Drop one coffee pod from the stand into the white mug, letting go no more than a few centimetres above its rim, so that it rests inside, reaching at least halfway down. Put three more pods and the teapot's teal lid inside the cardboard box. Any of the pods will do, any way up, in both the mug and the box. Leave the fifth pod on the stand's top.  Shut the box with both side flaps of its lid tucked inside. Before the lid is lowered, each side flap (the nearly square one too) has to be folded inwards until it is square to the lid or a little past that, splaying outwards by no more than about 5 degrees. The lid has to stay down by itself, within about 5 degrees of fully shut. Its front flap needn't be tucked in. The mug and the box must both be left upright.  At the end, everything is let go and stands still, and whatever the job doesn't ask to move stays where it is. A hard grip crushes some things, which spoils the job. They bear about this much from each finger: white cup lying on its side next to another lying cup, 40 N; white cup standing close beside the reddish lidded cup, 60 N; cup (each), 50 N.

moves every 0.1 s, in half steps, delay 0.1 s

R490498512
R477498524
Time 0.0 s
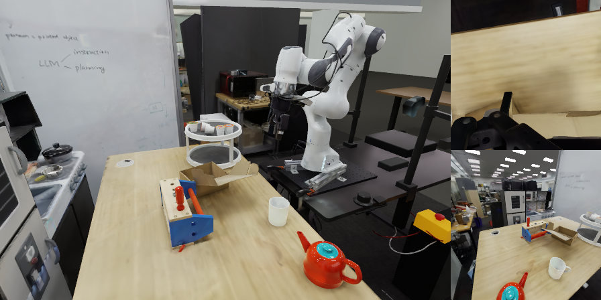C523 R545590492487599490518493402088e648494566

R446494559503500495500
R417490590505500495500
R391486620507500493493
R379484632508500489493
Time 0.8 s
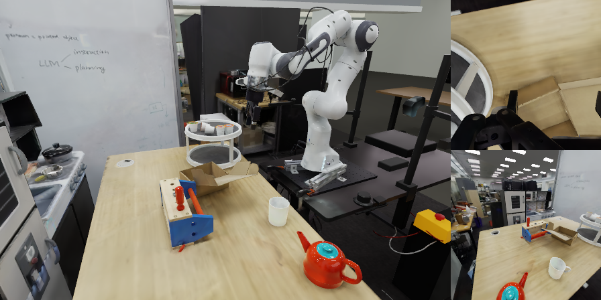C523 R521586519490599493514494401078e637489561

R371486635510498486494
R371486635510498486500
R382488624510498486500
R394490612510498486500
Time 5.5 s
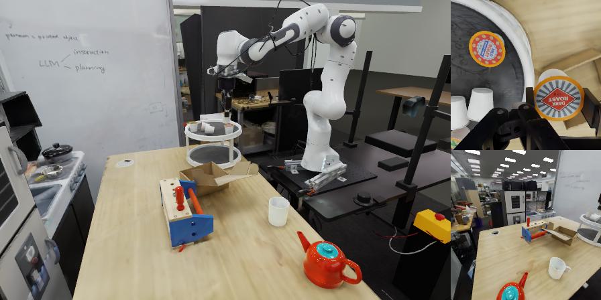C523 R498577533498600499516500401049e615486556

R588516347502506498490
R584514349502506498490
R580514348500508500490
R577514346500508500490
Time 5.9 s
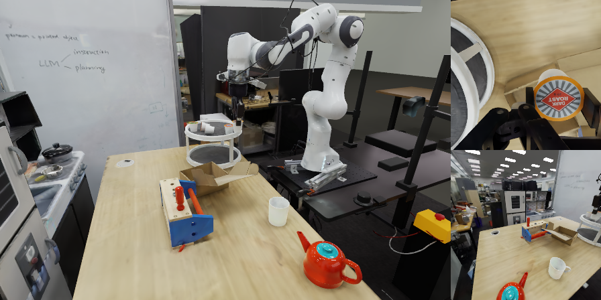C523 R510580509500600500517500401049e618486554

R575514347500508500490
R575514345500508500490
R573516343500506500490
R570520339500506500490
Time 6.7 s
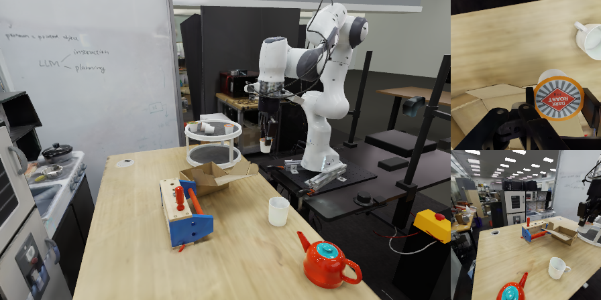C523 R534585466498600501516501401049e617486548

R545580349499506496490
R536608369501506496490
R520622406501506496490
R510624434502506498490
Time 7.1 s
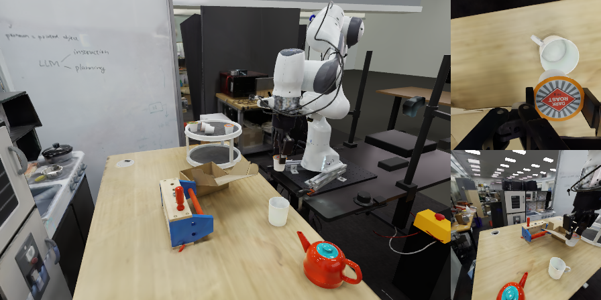C523 R543595446499600499516500401049e608488540

R502596459502506498490
R500570476
R502538484
R502516488
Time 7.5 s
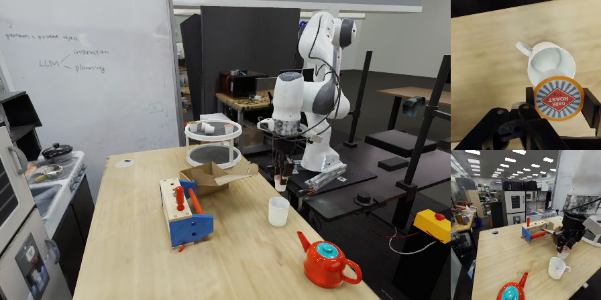C523 R543610442501600500515499401049e598490534

R502504490
R502500490
R502500490
R503500491
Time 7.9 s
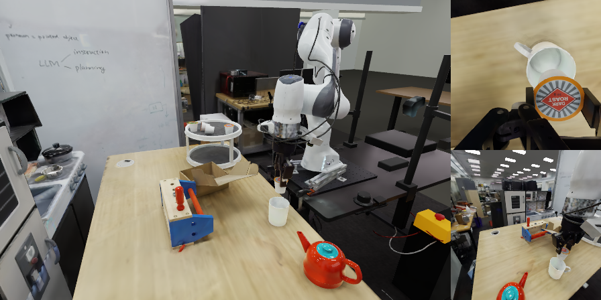C523 R544611441500600500514500401049e597491533

R501500492
R499500494
R497502496
R497502496
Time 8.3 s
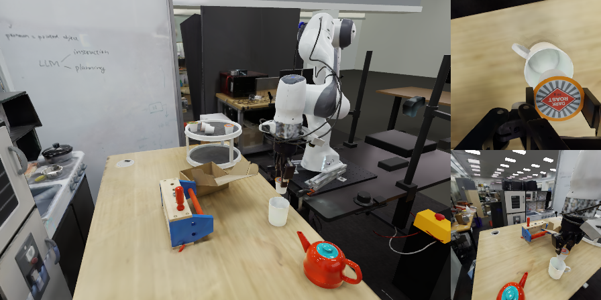C523 R544611440499600500513500401049e597491533

hold
hold
hold
hold
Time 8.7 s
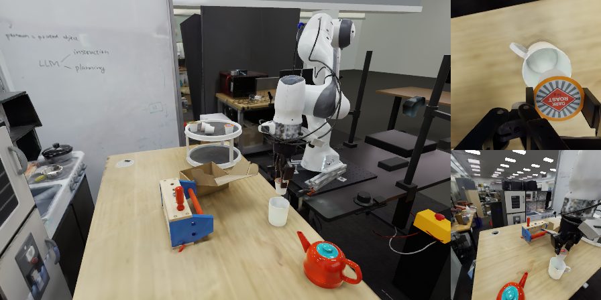C523 R544611440500600500513500401049e597491532

R501498504
R501498504
R501498504
R500510502
R498522500
R498554498
R497580494
R497592492
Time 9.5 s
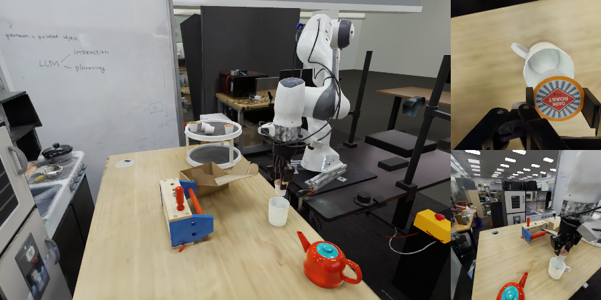C523 R543614440500600501514501401049e595492531

R501594494
R502574498
R502552502
R502528502
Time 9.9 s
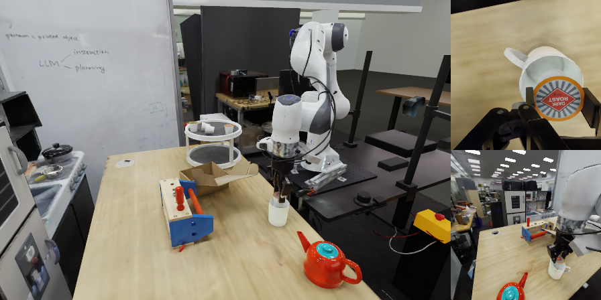C523 R543626439501600501514501401049e588495527

R501512504
R501502504498500502514
R501500504498500502513
R501500504498500502513
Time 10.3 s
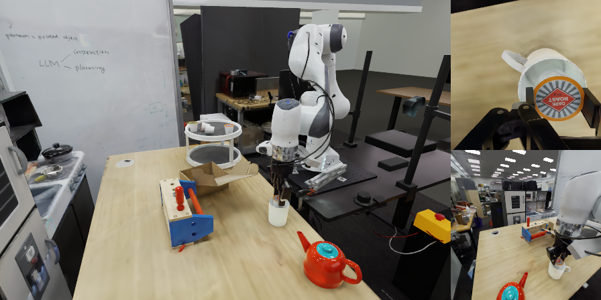C523 R543628439501600501514501401052e587496526

R501500504498500502508
R501486506
R503472508
R507462503
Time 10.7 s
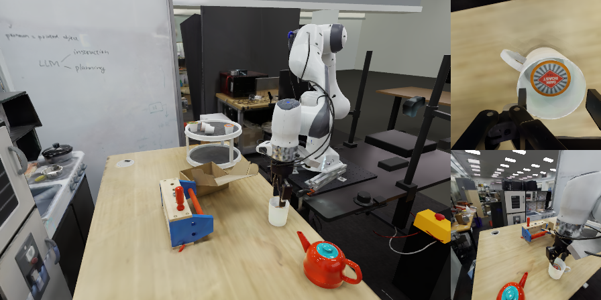C523 R543628439501600501514501401062e587496526

R510456498
R525458468500494500500
R539464439502488498500
R555466396504478497500
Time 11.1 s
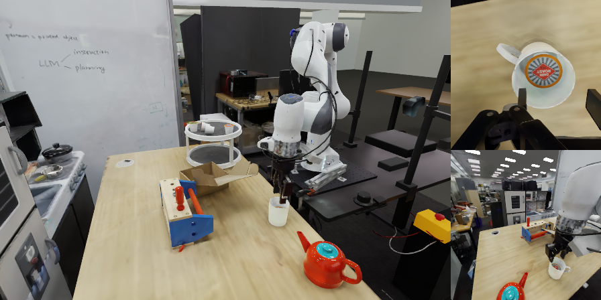C523 R543624436498600499515499401062e589495527

R564470365503472495500
R565478342503470495493
R561486333503470493493
R557494331505472493493
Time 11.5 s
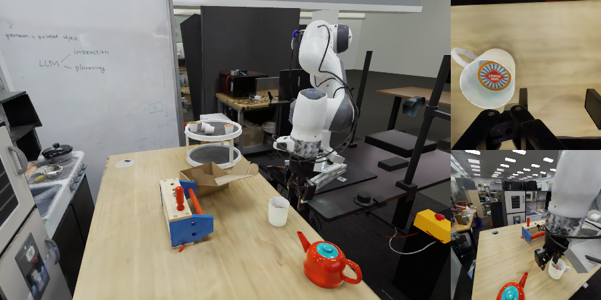C523 R554617418497600498529499404058e589498521

R553496332505472493500
R545498345505476493500
R537500361505478493500
R522502395505484495500
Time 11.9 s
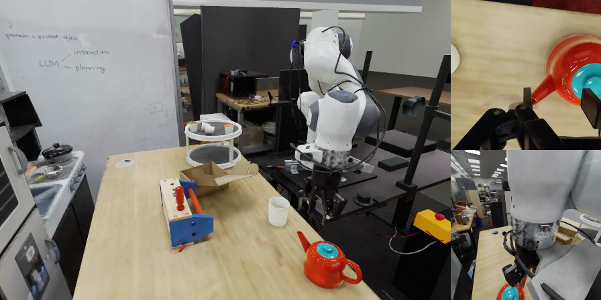C523 R563615396497600498542499409054e586507508

R512504423505488495500
R501506455505492495500
R494506477505494495500
R491504491505494495500
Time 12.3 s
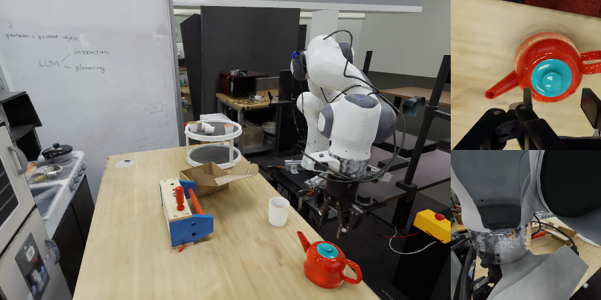C523 R566615384498600498546499411054e585515500

R492504499505494495500
R494504501505494495500
R496504503503494495500
R498504500503496495500
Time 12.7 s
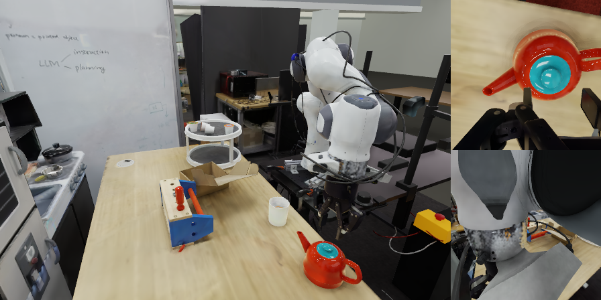C523 R565615384498600499547500412054e585516499

R500504500
hold
R504500499
R506498501
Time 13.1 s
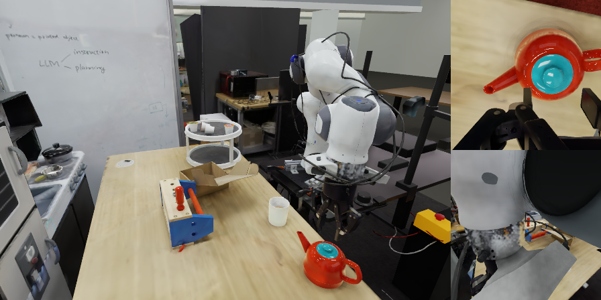C523 R565615384499600501548501412054e584518498

R504498501
R503498504
hold
hold
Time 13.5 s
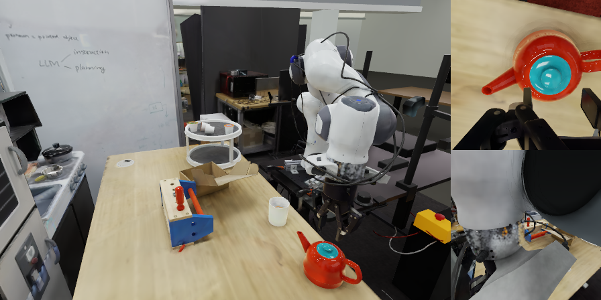C523 R565615383500600500548500412054e584518498

hold
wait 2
R502516498
R501534494
R501560492
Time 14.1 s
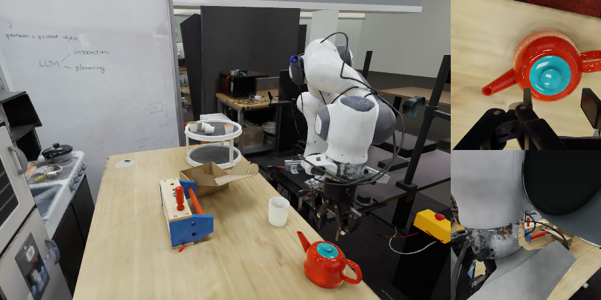C523 R565615384501600501548500412054e584518498

R500580490
R498576488
R494566489497500505500
R490542489495500507500
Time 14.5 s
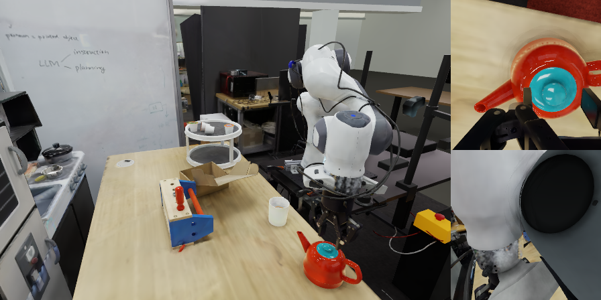C523 R567624384504600502548500412054e582521496

R491522491495500509500
R491508491496500511500
R489504494498500510500
R489504494498500510460
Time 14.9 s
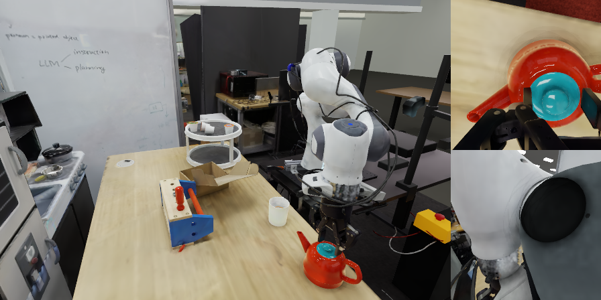C523 R567628384504600502548499412054e582523495

R489506494498500510460
R491506495497500509460
R496504499499502504460
R498502500498502502468
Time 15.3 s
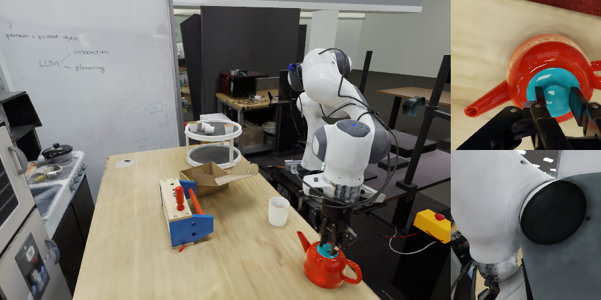C523 R566628383501600501549500413029e582523495

R498504502500504502473
R501488504500504502473
R501472504500502502473
R501428508500508502490
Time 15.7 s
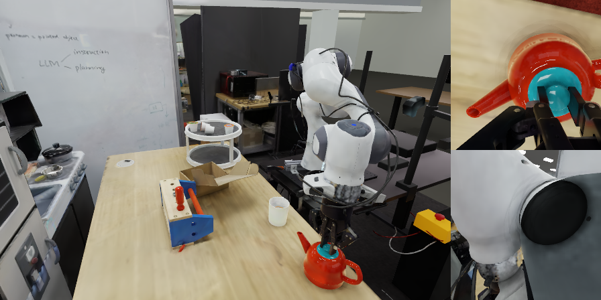C523 R566628382500600500549500413026e583523495

R502386510500514500490
R492360528502520500490
R487352545504524497490
R458376581503530495490
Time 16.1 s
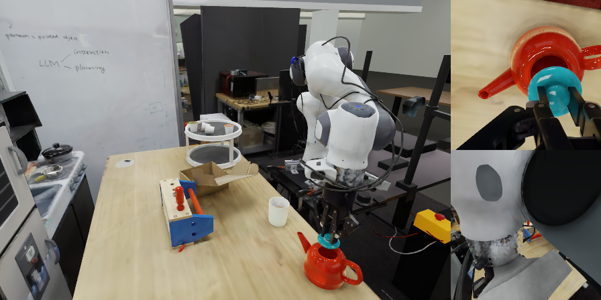C523 R564616382498600498543499410026e584518498

R435408613503534495490
R415448645505534495490
R408474664505534495490
R413486667503532495490
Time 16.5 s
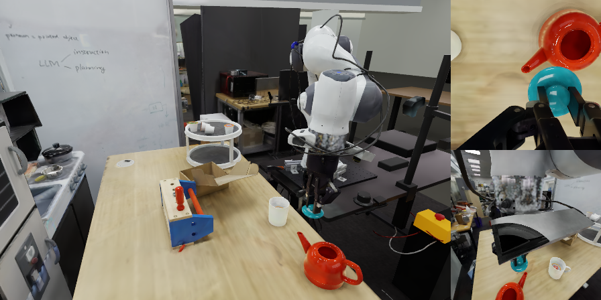C523 R553602395498600499529500404026e586508508

R418490664499530496490
R424488660499528496490
R425486657497526496490
R425484653497524496490
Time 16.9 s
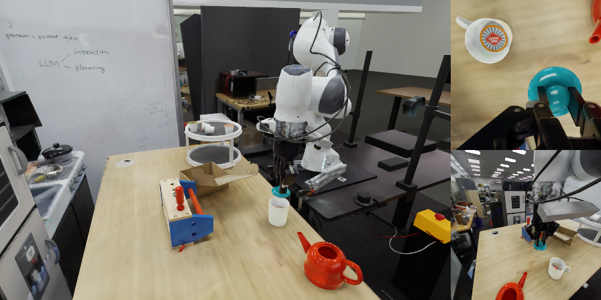C523 R536601418498600502511502401026e587499520

R424484651497522496490
R424484647495522497490
R423484643495522497490
R422484640495522497490
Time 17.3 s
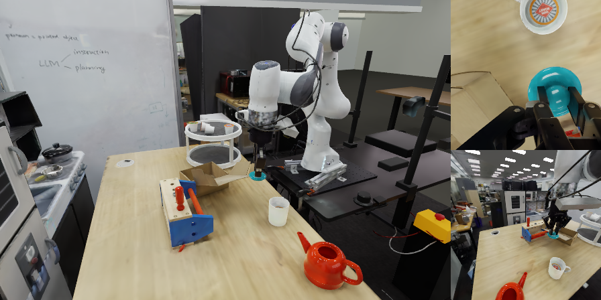C523 R521600441499600502495502400026e590494530

R422484638495520497490
R422486634495520497490
R419486630494520499490
R419486628494520499490
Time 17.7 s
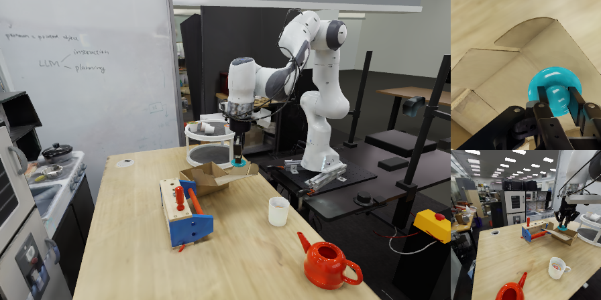C523 R506599464499600503480502402026e591491537

R416486626494520499490
R416486624495520497490
R414488623495520497490
R411492619495522497490
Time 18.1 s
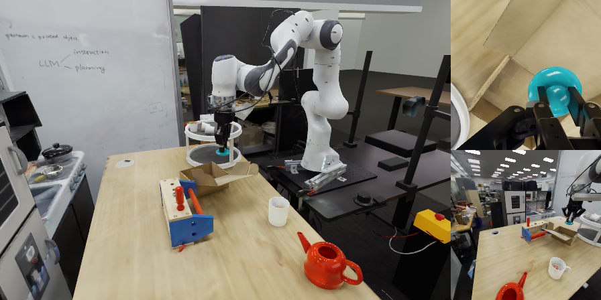C523 R492598487499600503466502406026e590491542

R407494616493524497490
R411510595493522497490
R417526576493518497490
R439538538495510497490
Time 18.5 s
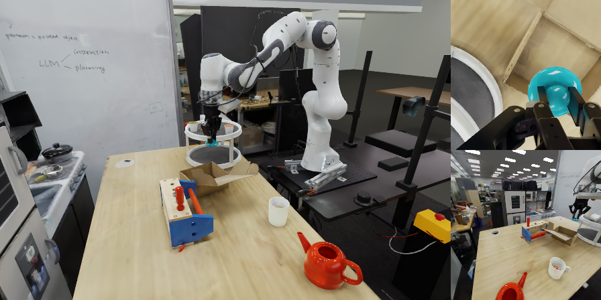C523 R480598508498600502452501413026e588491545

R459544508495504497490
R476530486495500497490
R482516476495498497490
R484502476495498497490
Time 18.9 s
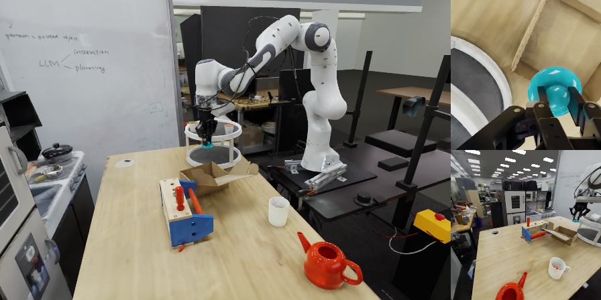C523 R476604515499600503447502415026e583493545

R486496476493498497490
R486496476493498497490
R488498478495496497490
R491500481
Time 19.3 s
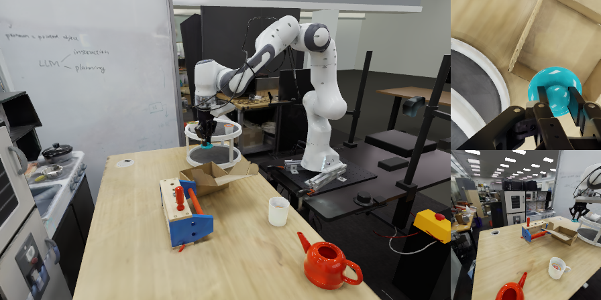C523 R475604513499600501447500415026e582493545

R494502487
R499502494
hold
R503498504
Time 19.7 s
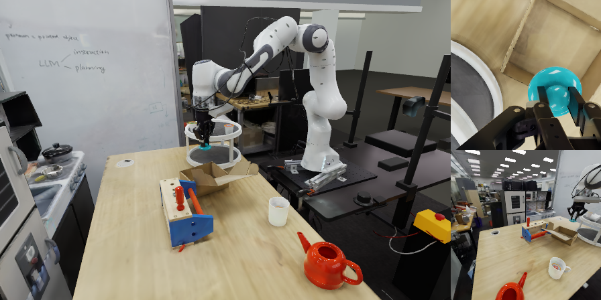C523 R473604511500600500448500415026e580494544

R505498503
R504498501
R504498499
R504498499
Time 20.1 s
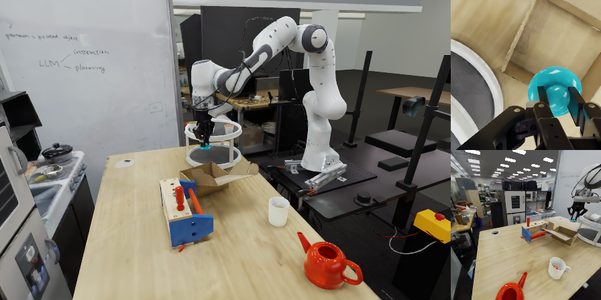C523 R473604511501600500449501414026e580495544

R504498501
R504498501
R504498501
R504498501
R502514502
R500528500
R498568498
R491606495
R487640494
R487658494
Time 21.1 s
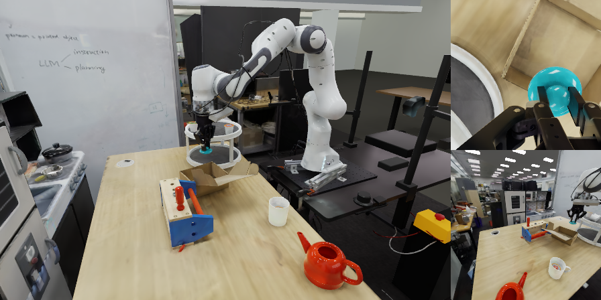C523 R474611511502600500449501414026e577496543

R489652496
R489640496
R490618498
R491602497501502506490
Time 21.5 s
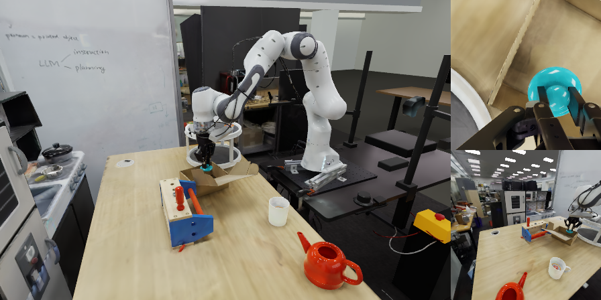C523 R474633511503600500449501414026e568502541

R492576499501502506490
R494556499501502506490
R494534501501502506490
R494518501501502506490
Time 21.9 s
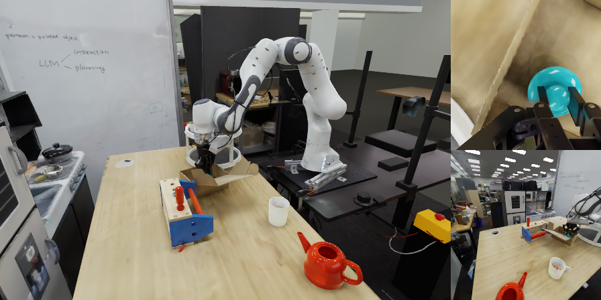C523 R474644511503600500449501414026e563507540

R494510501501502506490
R494508501
R496506501501502506514
R498506502503502504509
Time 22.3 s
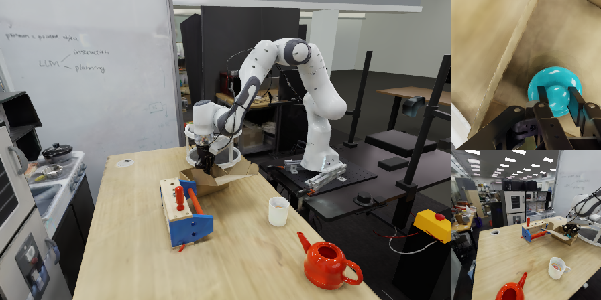C523 R473644511502600499449500414026e562507539

R500504502502502502509
hold
R500484502
R501468504
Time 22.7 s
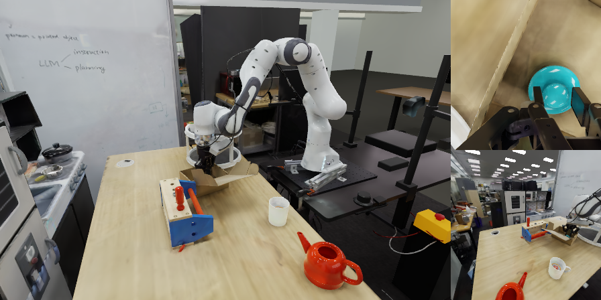C523 R473645511501600499448500414035e563507539

R499444506
R502422510
R502388524502496500505
R504364538504494497505
R502336552504492497508
